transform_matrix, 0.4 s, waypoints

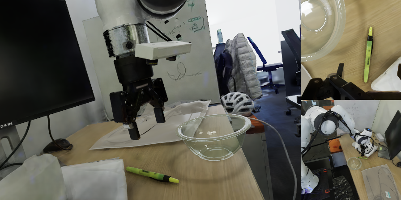R 601 170 110, -2 -1 -100, 40 92 -2, 88. Camera 463 574 245, 28 -95 -16, -95 -25 -21
matrix: -0.916 0.402 -0.023 0.601 0.402 0.916 -0.013 0.170 0.016 -0.021 -1.000 0.110; gripper: 0.088

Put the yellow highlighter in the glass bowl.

matrix: -0.900 0.435 -0.003 0.614 0.435 0.900 -0.001 0.178 0.002 -0.002 -1.000 0.107
